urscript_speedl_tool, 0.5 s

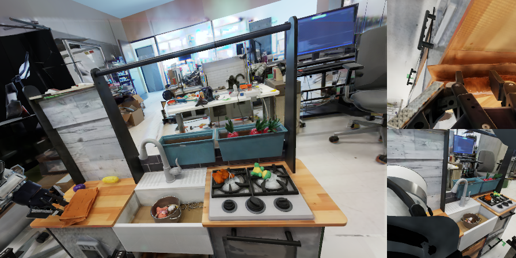R -608 410 447, 49 86 13, -26 0 97, 39. Camera 453, -8 38 92, 98 21 0

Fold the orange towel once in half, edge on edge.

speedl(in_tool([0.000, 0.000, 0.001, 0.00, 0.01, 0.00]), a=5)
rq_move(66)
